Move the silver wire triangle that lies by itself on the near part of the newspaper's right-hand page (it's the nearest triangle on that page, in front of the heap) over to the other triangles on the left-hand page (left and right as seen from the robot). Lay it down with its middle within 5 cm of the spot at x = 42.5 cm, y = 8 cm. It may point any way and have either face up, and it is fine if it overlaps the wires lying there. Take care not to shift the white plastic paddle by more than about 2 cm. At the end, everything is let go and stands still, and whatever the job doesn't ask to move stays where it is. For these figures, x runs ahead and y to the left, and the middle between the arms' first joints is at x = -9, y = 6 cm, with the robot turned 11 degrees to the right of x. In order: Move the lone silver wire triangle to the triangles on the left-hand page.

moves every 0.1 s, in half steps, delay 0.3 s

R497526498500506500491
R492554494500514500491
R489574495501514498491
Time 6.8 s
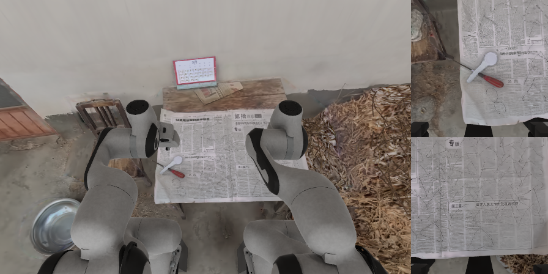C559 R556723368501600503600499497078e552640251 L441723369501600502600499498078e437641253

R489574498501510498494
R489566498500510500495
R491568496500510500496
R491570496500510500492
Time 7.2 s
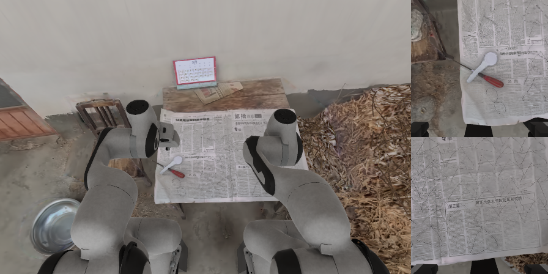C559 R554734367502600503599499489059e552639254 L441723369501600502600499498078e437641253

R491572496500510500500
R491570496499510497496
R489570495499510497491
R490570493501510498500
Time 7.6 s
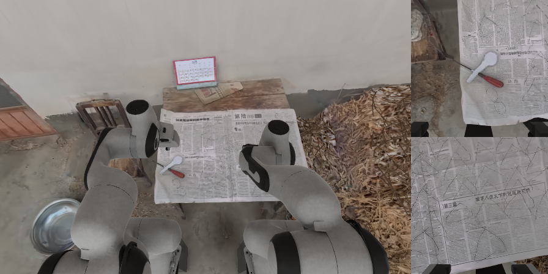C559 R552746366502600502598499483045e551636261 L441723369501600502600499498078e437641253

R493570493500510500495
R494570491500510500491
R491568492501510498500
R495568487501510498496
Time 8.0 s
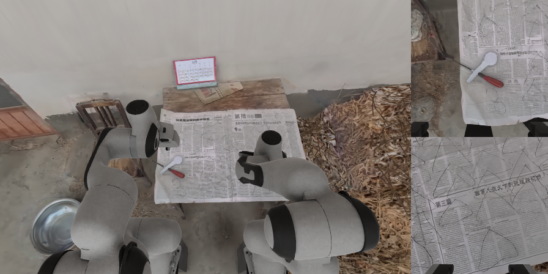C559 R550763364503600502597498474038e551634278 L441723369501600502600499498078e437641253

R498560482500510500491
R500550486500508500500
R497526493501504498505
R498522492501504498491
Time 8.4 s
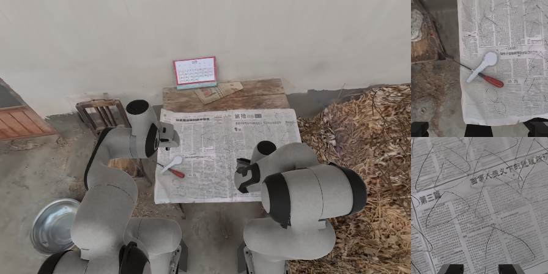C559 R549777361503600501594498467022e551634295 L441723369501600502600499498078e437641253

R500520490500506500491
R501526488500508500500
R502522494500506500505
R501516496
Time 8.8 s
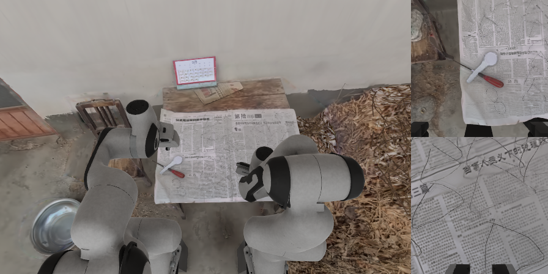C559 R549782359504600501593497463016e553636304 L441723369501600502600499498078e437641253

R499514494
R499514494
R501514496
R501514496
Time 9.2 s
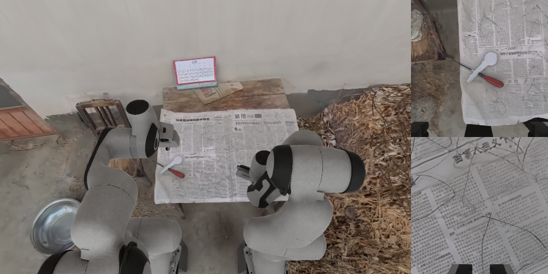C559 R549787356504600501591497459013e557638311 L441723369501600502600499498078e437641253

R499508497
hold
hold
hold
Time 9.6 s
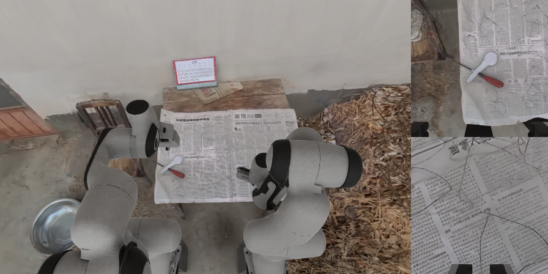C559 R549790355504600501591497459013e558640315 L441723369501600502600499498078e437641253

R499512502502502501500
R500524500
R500532500503500499500
R502528504
R501518503
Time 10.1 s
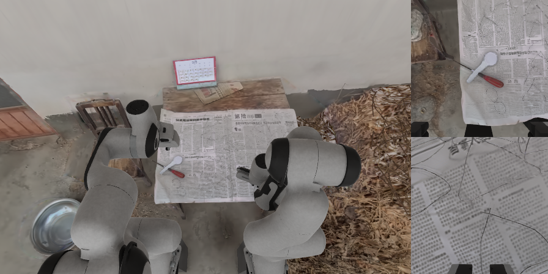C559 R549790355504600502591497459013e557640316 L441723369501600502600499498078e437641253

R503514499
R504508498
R500508500e430524518
R498508499e448520513
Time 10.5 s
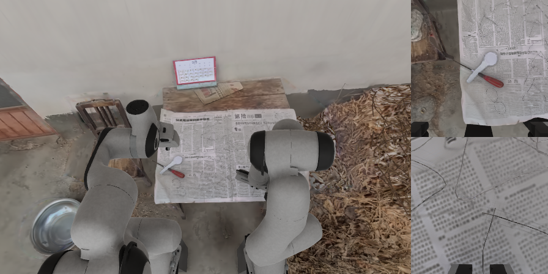C559 R549796355504600502591497459013e546647328 L441723369501600502600499498078e437641253

R501508498
R504504501
R504502498
R501504498
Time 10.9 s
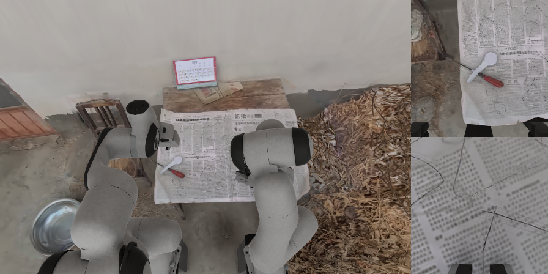C559 R549797355504600503591498459013e536651331 L441723369501600502600499498078e437641253

R500506500
R500504500
hold
R500502500502498501495
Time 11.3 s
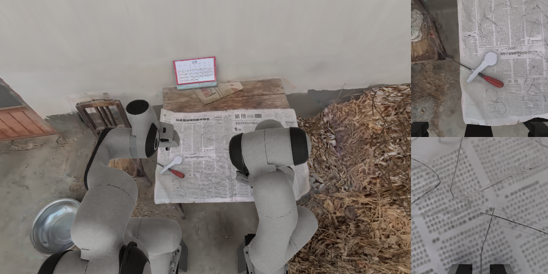C559 R549798355504600503591498459013e535652332 L441723369501600502600499498078e437641253

R500502500502498501495
R501502498500500500495e504498501
R502502497e517492497
R502502497
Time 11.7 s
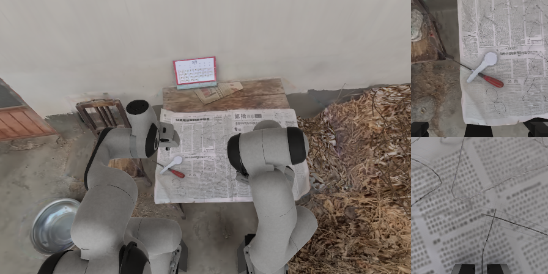C559 R549798356503600504591499459006e534653332 L441723369501600502600499498078e437641253

hold
hold
hold
R499492497
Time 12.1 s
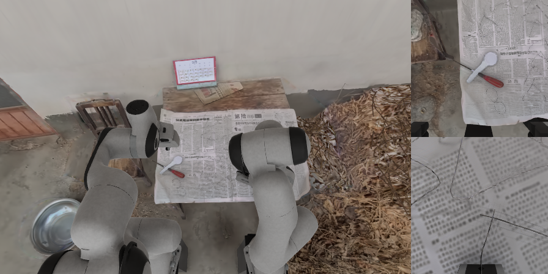C559 R549798355503600504591498459001e535652332 L441723369501600502600499498078e437641253

R499484497
R500464500
R504448505
R510462507e606448422
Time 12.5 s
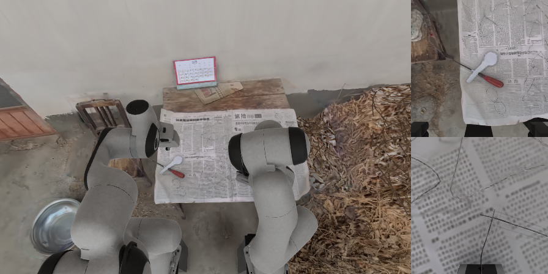C559 R549798355504600503591498459001e535652332 L441723369501600502600499498078e437641253

R505486496e545478458
R497502498
R496500509
R504496505
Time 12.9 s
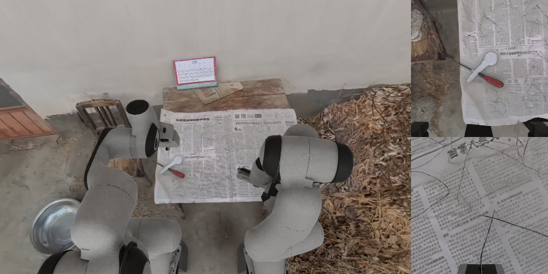C559 R550790355503600504591499459001e554642319 L441723369501600502600499498078e437641253

R506496502
R503496502
R503496502
hold
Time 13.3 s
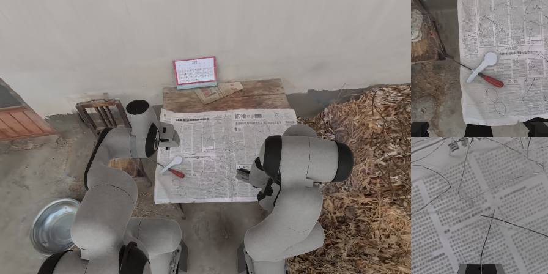C559 R549791355503600503591498459001e554642319 L441723369501600502600499498078e437641253

hold
hold
hold
hold
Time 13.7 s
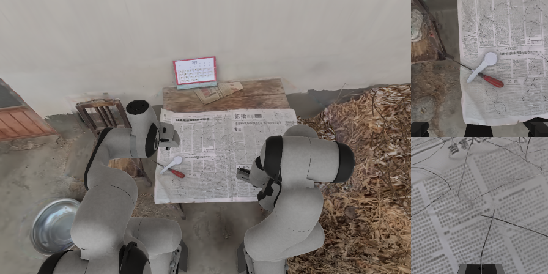C559 R549791355503600503591498459001e555641318 L441723369501600502600499498078e437641253

hold
R482492512500492500500
R464486521500482500500
R448482530500482500500
R443484531500484500500
R450488531498488499500
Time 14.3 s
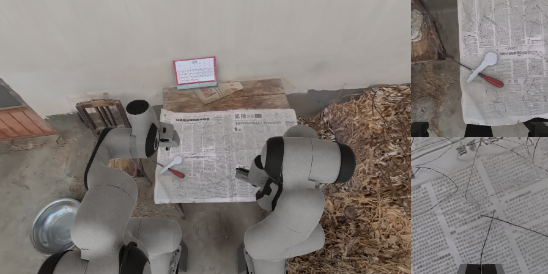C559 R547790357503600504593499464001e555641317 L441723369501600502600499498078e437641253

R450492534498488499500
R445494535500486500500
R442498535500488500500
R443500534500488500500
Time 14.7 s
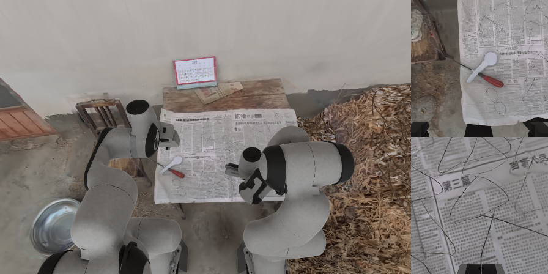C559 R536786363503600504597498475001e553639314 L441723369501600502600499498078e437641253

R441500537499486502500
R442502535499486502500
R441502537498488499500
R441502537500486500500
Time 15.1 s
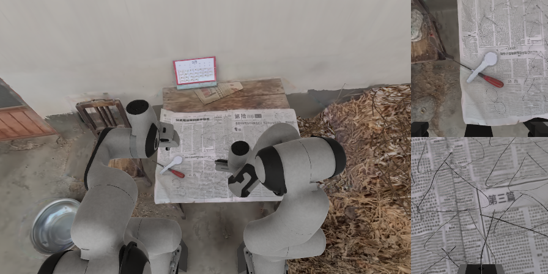C559 R524785370503600505599498485000e550641316 L441723369501600502600499498078e437641253

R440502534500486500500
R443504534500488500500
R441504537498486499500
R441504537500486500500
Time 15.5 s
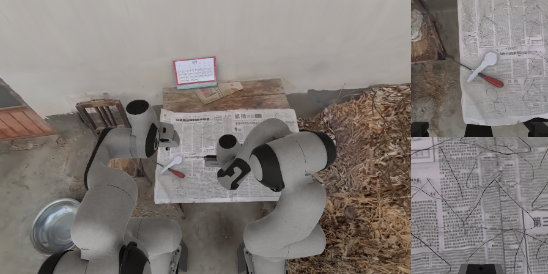C559 R511785377502600505600498496000e547643321 L441723369501600502600499498078e437641253

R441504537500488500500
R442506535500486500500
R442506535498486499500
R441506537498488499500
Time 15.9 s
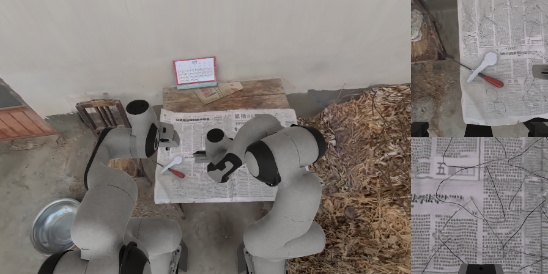C559 R499785384502600505600498506000e544646326 L441723369501600502600499498078e437641253

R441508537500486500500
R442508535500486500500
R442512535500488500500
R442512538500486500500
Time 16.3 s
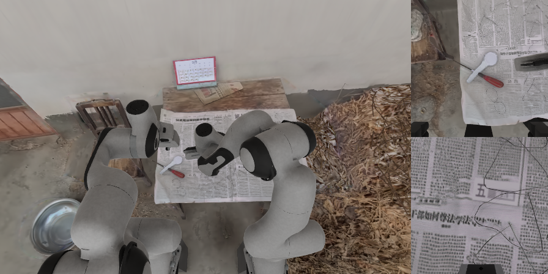C559 R489785390502600505599498515000e542650331 L441723369501600502600499498078e437641253

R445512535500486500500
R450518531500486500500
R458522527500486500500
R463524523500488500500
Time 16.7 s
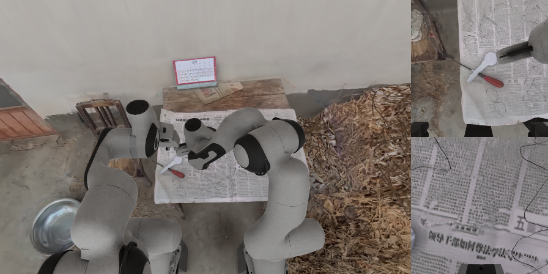C559 R475786398500600505596498527000e537657338 L441723369501600502600499498078e437641253

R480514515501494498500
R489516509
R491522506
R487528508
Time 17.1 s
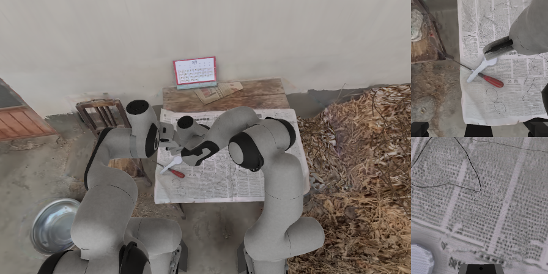C559 R467790403500600505594499535000e534663343 L441723369501600502600499498078e437641253

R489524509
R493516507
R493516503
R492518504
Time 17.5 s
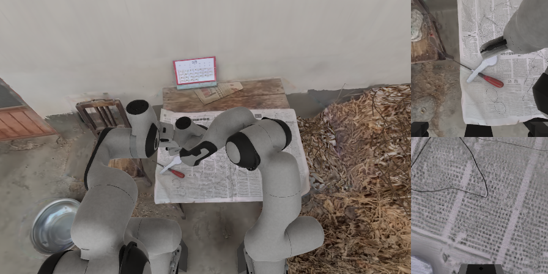C559 R465793404500600505593498536000e533666345 L441723369501600502600499498078e437641253

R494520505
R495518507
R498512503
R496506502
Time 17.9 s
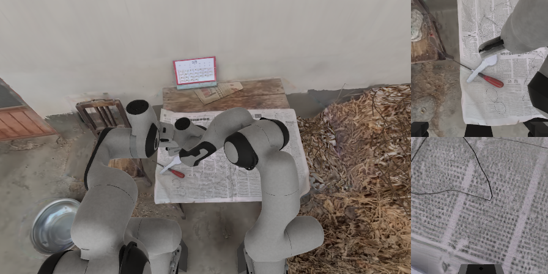C559 R464795405500600505593498536000e531668346 L441723369501600502600499498078e437641253

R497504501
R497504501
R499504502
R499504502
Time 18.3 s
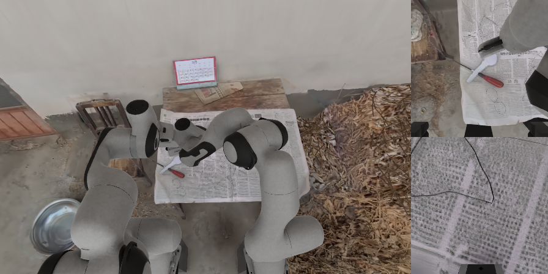C559 R464797405500600505593498536000e531669347 L441723369501600502600499498078e437641253

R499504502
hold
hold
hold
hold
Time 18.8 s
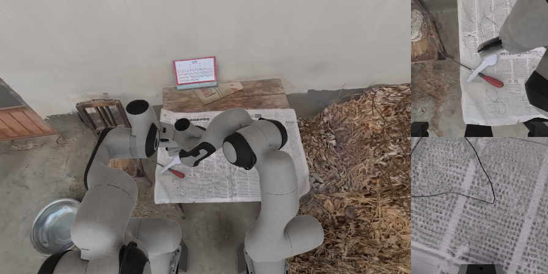C559 R464797405500600505593498535000e531669347 L441723369501600502600499498078e437641253

hold
R504472498497508501506
R508442496497518501506
R534440479497518501506
R555462462498514499506
R565486455497512501506
R539490475499508502505
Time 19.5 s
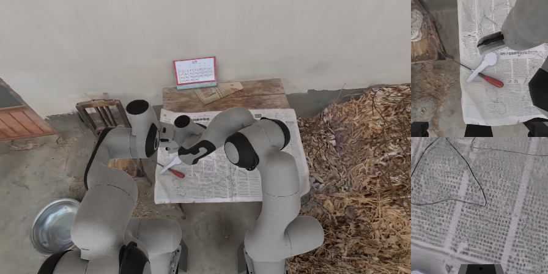C559 R465790405501600505596498528000e532666345 L441723369501600502600499498078e437641253

R537488474499508502506
R547496467497510501506
R567496459499512502505
R547494474499508502500
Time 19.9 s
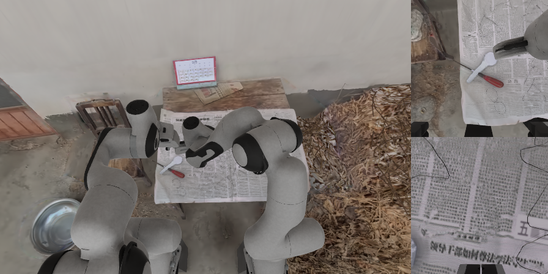C559 R475787399501600504598498520002e537657338 L441723369501600502600499498078e437641253

R539496471499508502500
R547500467497510501500
R567498459499512502500
R548498472500508500500
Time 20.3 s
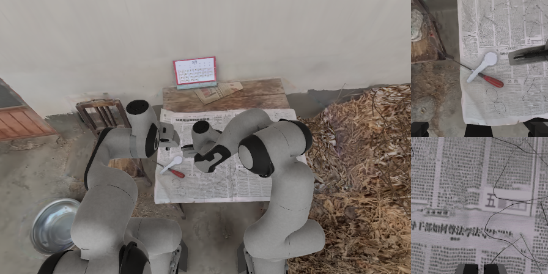C559 R486786393501600503599499512004e541652334 L441723369501600502600499498078e437641253

R540500474500508500505
R546502468498512499505
R567502459499514502500
R546500471499508502500
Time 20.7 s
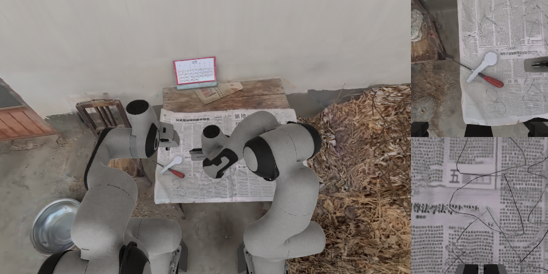C559 R496787387501600502600499505005e544649330 L441723369501600502600499498078e437641253

R541502475499508502500
R544504472498512499500
R555502465500512500500
R535500478502506501500
